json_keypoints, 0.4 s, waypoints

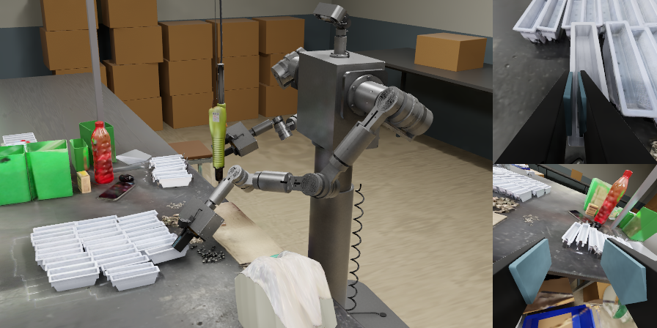R 312 -405 134, 93 1 -37, 12 -95 29, 52. L 619 181 51, 70 12 -71, 17 -99 0, 4. Camera 942 1678 871, -32 -88 -34, -94 34 0
{"right": {"points": [200.3, -406.3, 178.9, 307.2, -371.2, 123.8, 316.2, -439.5, 144.9]}, "left": {"points": [535.4, 166.6, 136.1, 621.2, 169.2, 51.4, 617.2, 192.8, 51.4]}}

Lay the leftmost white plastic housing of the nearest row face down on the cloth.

{"right": {"points": [200.4, -406.4, 179.1, 307.4, -372.1, 124.2, 316.2, -438.9, 144.9]}, "left": {"points": [505.5, 177.4, 206.5, 591.5, 181.4, 122.3, 588.3, 201.1, 122.4]}}
